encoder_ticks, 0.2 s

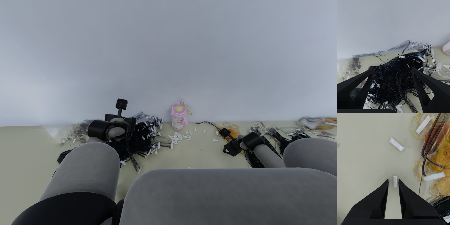R joints 22 46 1 -126 -8 66 -43, 387 -289 13, 21 15 -97, 52 -85 -2, 24. L joints 26 39 18 -148 39 65 18, 462 290 200, 74 12 -66, -3 -98 -21, 89. Torso joints 693. Base. Camera 63 62 678, 69 -1 -72, -1 -100 0
2301,2566,2061,610,1956,2797,1554,24,2342,2494,2248,366,2493,2788,2250,89,693,0,0,2048

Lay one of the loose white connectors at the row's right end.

2301,2566,2061,611,1956,2793,1554,24,2342,2494,2248,366,2493,2788,2250,89,693,0,0,2048
